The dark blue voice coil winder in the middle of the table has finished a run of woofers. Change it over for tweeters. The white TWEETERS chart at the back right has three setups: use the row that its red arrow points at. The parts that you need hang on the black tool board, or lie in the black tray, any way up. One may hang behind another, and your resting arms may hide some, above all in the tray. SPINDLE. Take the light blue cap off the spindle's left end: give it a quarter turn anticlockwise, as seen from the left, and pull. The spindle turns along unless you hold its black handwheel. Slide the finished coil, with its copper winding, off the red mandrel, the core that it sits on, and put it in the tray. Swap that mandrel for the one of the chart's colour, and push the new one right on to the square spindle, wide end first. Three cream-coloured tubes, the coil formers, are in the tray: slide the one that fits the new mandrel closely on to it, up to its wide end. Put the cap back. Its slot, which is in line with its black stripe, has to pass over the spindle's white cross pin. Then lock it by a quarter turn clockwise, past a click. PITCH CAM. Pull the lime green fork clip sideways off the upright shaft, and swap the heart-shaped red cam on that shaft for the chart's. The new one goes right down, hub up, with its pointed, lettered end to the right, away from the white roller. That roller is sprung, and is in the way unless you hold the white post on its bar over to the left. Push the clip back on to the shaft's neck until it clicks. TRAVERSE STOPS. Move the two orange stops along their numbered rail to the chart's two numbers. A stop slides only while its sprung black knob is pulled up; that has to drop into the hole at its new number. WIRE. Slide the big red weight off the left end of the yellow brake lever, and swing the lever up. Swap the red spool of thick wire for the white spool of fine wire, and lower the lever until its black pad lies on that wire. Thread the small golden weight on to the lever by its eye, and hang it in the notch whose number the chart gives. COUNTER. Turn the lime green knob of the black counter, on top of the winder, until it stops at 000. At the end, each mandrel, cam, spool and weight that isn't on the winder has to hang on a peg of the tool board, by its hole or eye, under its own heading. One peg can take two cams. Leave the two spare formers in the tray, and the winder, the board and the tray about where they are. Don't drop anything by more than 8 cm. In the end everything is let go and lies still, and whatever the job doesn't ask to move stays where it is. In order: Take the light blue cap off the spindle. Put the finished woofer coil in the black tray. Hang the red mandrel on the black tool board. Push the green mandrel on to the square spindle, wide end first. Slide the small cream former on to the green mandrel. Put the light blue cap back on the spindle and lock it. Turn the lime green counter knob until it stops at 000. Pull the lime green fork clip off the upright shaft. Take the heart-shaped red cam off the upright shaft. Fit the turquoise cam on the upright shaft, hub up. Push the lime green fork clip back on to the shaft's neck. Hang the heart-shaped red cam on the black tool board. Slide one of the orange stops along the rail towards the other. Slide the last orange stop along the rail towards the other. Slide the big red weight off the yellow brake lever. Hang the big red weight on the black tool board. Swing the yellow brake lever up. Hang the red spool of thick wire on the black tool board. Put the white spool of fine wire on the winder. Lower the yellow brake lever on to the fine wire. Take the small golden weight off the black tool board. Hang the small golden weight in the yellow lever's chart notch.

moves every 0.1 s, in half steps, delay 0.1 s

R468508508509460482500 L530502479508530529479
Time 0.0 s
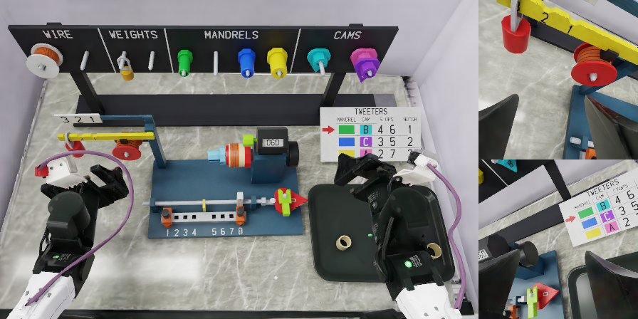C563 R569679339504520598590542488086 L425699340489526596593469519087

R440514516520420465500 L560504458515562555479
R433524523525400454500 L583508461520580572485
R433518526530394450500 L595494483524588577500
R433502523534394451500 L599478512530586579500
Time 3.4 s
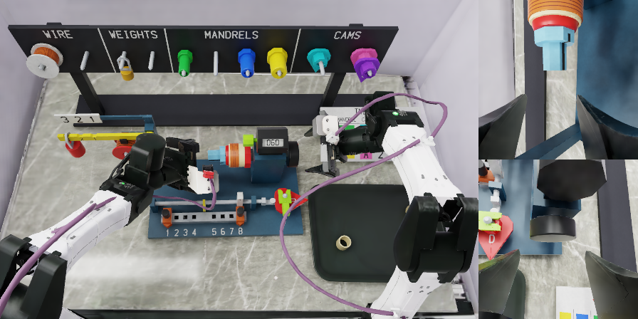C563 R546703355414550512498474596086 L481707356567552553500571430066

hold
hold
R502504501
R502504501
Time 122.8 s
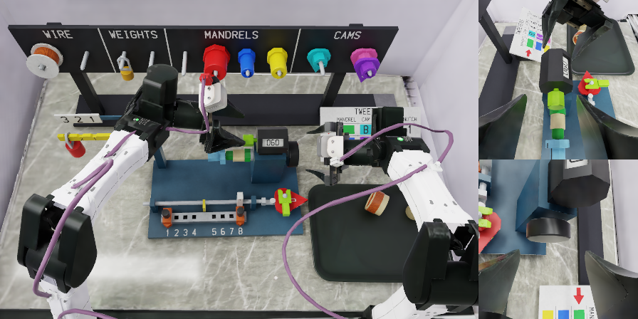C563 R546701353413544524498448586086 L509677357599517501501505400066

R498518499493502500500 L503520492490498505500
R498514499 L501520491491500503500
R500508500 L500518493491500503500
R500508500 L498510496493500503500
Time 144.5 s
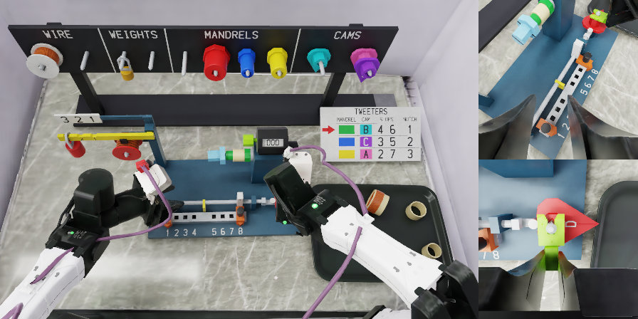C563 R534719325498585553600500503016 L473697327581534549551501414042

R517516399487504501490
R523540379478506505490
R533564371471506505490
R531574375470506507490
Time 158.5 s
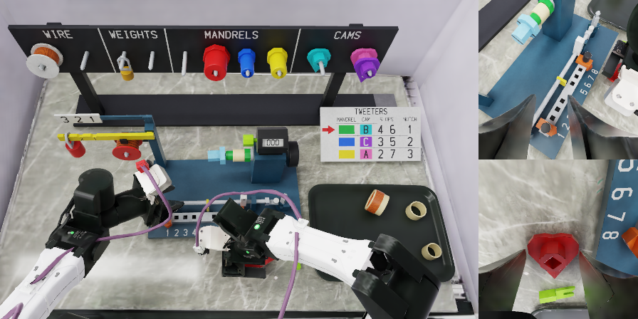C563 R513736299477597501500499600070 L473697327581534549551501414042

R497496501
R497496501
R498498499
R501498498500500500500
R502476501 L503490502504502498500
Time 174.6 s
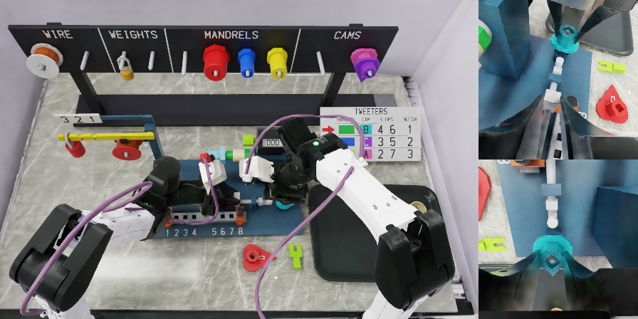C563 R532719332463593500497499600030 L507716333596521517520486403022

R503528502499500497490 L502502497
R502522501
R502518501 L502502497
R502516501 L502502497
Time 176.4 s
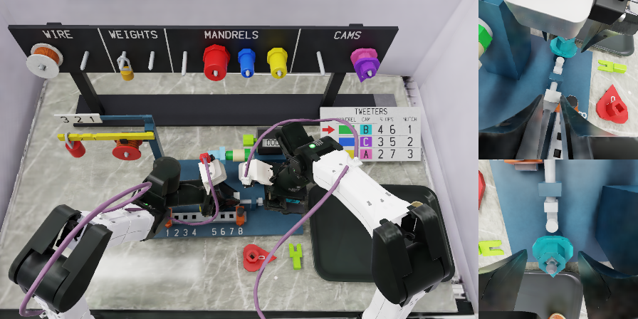C563 R532723332464593499498500600067 L507716333596522518521485403022

R500494500
R499496497 L500500500497498501490
R506470499 L507500500
R511446502503502502500 L516500501
R517424504503510502500 L522498507
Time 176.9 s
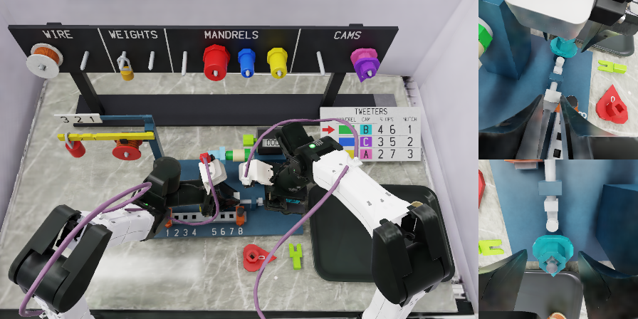C563 R533723331465594498498501600067 L507716333596522518522485404022

R520404510505518503500 L528496511
R516418494508540503500 L525496509
R514440478506560502500 L522496510
R517468451503584499500 L518496509
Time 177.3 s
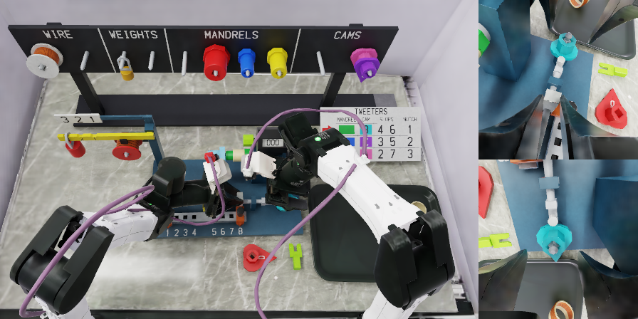C563 R534715331465594501507501600067 L509716333595524519524484404023

R516490442501600498500 L516496508
R511502435501608498500 L516496508
R509504439503612499500 L516496508
R511504443504614500500 L516496508
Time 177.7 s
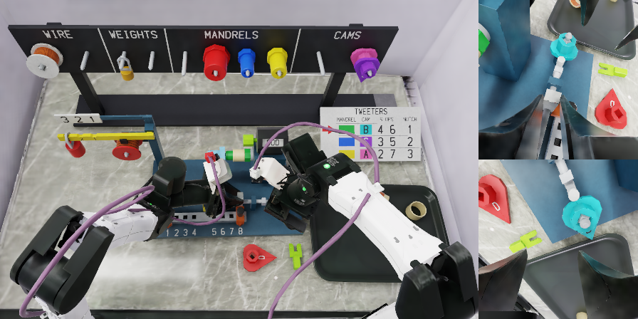C563 R537716318473596510547504588067 L509716333595524519524484404023

R511504443504616500500 L516494508
R513506439504616498500 L516494508503502495490
R516508434502616497500 L516496508503502495490
R516510434502612497500 L516494508503502495490
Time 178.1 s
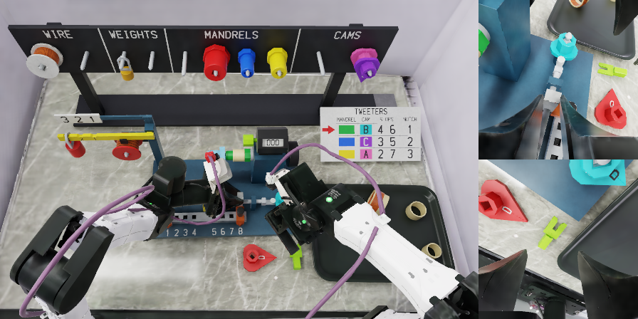C563 R539718306485597518584503554067 L509716333595524519524483404023

R519512434502608497500 L516494508503502495490
R514508449504586498500 L516494508503502495490
R507504467504566500500 L516494508503502495490
R506522502506542502500 L516494508503502495490
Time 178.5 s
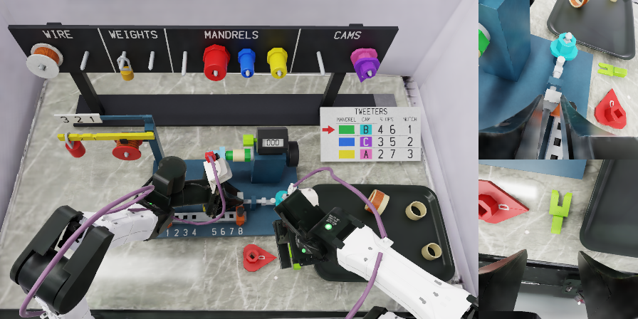C563 R540720296496598521599501513067 L509716333595524519524483404023

R508542524507526500500 L516496508503502495490
R509540523504512498500 L508498505
R505528518505506496500 L500500500504504498490
R502510516507502497500
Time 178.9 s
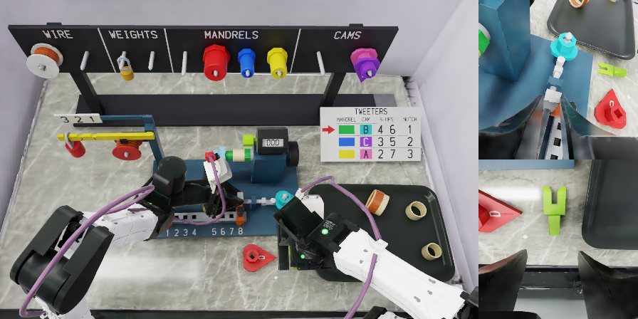C563 R541725294500598519600500502067 L509716333595524519524483404023

R503504514507502500500
R505504515507502500500
R505504515506502499500
R504502512506502499500
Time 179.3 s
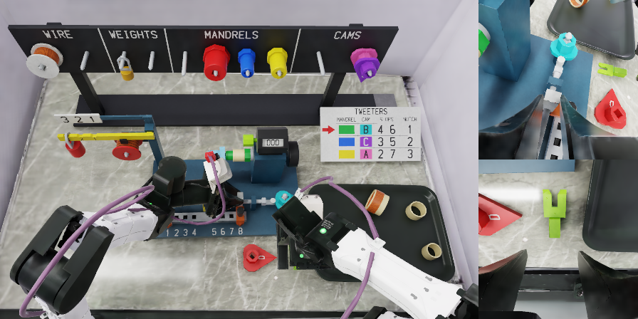C563 R540726295500598520600500501067 L509716333595524519524483404023

R504502512506502499500
R502502511506502499500 L503500499504504498490
R503502509
R504500505
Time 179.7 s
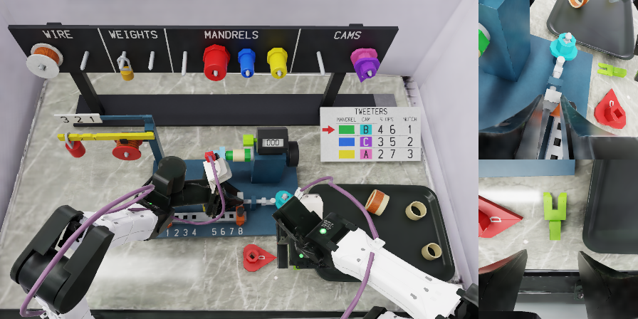C563 R540726296500598521600500501067 L509716333595523519523483404023

R503500502
hold
hold
hold
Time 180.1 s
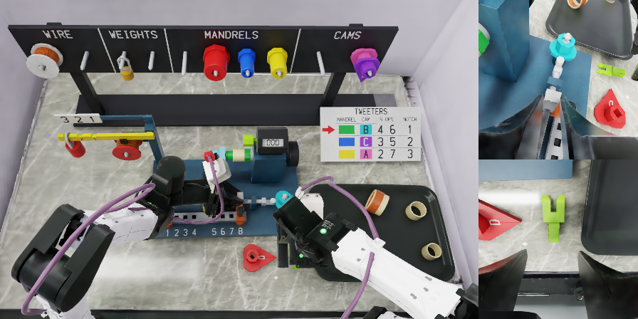C563 R541726296500597522600500501067 L509716333596523518522482404023

hold
R496514509503500502482
R491530518507500504482
R493544519505502503486
R494550517
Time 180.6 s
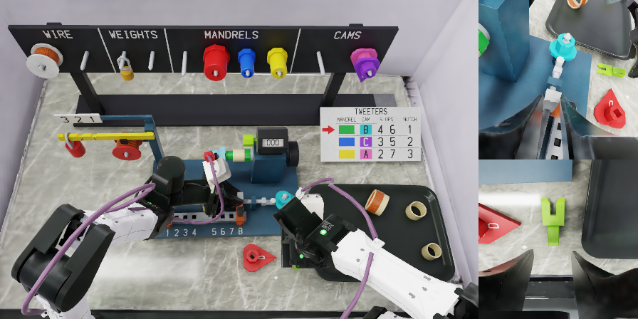C563 R541729297500597523600500500050 L509716333596523518522482404023

R496544514
R497538512502500501500
R496524509
R498518506498498499500
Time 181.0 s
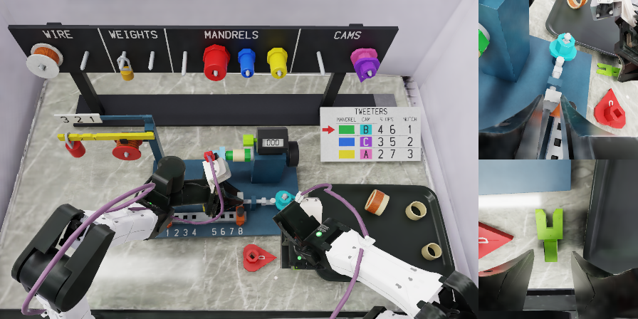C563 R541736298500597523600500498049 L509716333596522518522482404023

R499510502
R499506502
R499504502
hold
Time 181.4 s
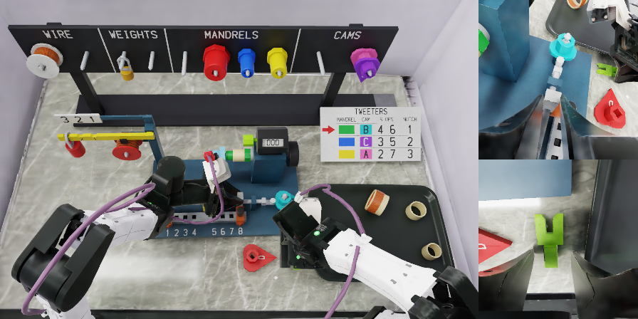C563 R541737298501597523600500498049 L509716333596522518522482404023

hold
hold
hold
hold
hold
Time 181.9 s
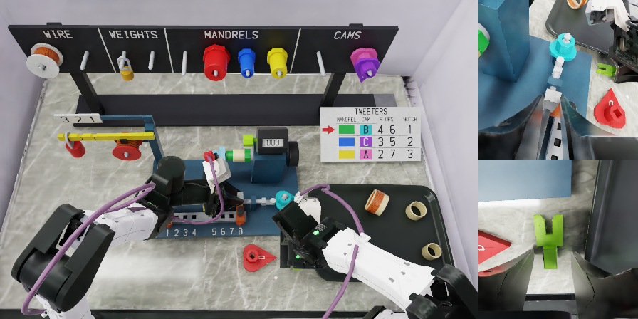C563 R542738298501597522600499498049 L509716333596522518522482404023

hold
hold
R497498501502500501460 L502500501504500500528
R497498501502500501460 L502500501504500500528
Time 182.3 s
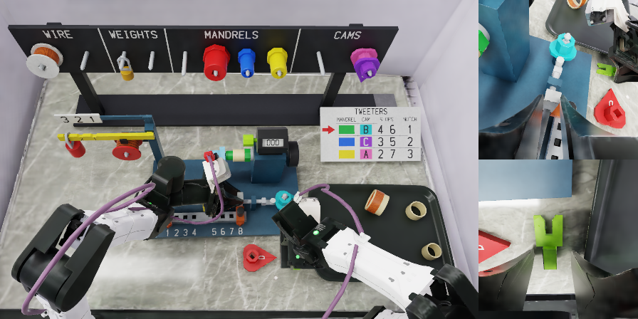C563 R542738298501597522600499499043 L509716333596522518522482404023

R497498501502500501464 L500500500504500500526
R498498499502500501485 L501498503507500500500
R498498499500500500486 L500494504509498501500
R498498499500502500486 L500496504507498500500
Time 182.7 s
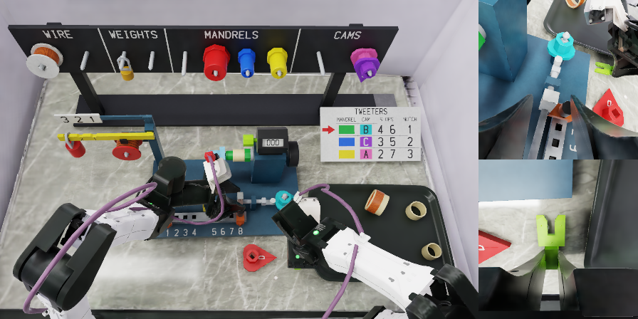C563 R542738298501597522600499499016 L509716332596522517522481404050

L498498503506498502500
L496500502503500502500
L496504500
R504498498 L467494488498500503500
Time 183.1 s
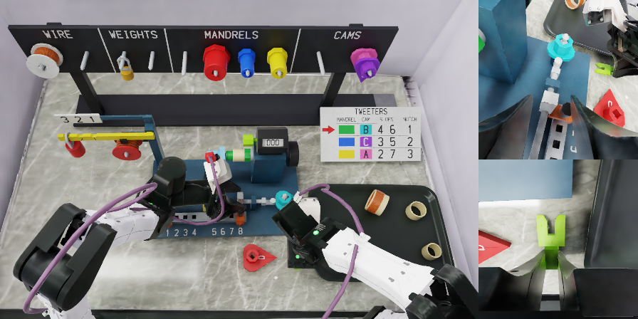C563 R542738298501597522600499499016 L510716332596522517521483404050

R506500494497502498490 L439484480494502506500
R504470493 L412474474493496510500
R503442495498500499490 L398460477496490514500
R502416497500504500490 L375458472500474522500
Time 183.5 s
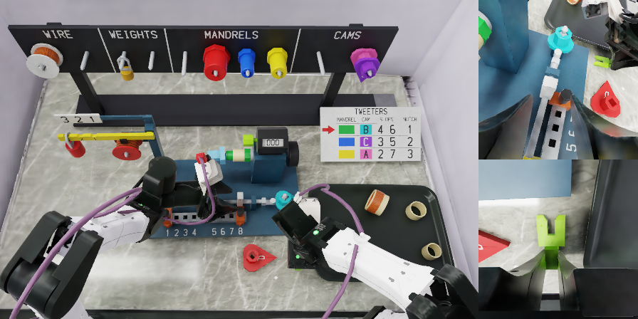C563 R542737298502598521600498499016 L502713331595524519523483404050

R504402498503508502490 L356468464503462533500
R488400511507530497490 L355474463504456534500
R473404523509550494490 L364474471505456532500
R448406547515570495490 L399490480501466524500
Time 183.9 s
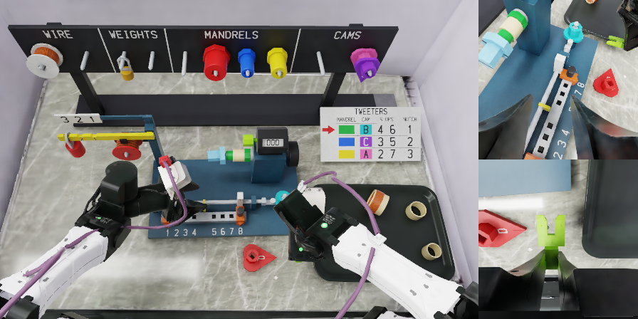C563 R539722301500597526600501493016 L484700328589528536539496408050

R435416560519582496490 L424508484495474518500
R428444568521588497490 L455526488491484513500
R424464573524590499490 L472532492489490510500
R439488558520572499490 L481528493488492507500
